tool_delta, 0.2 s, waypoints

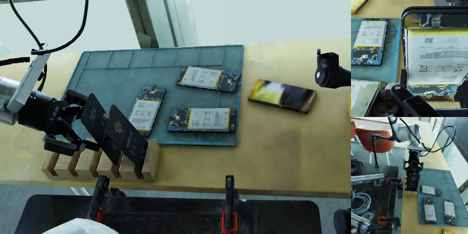R -269 593 487, 84 52 -13, -14 -1 -99, 72. Camera 714, -14 75 64, 98 19 0

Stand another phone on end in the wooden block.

R484500510501499502459
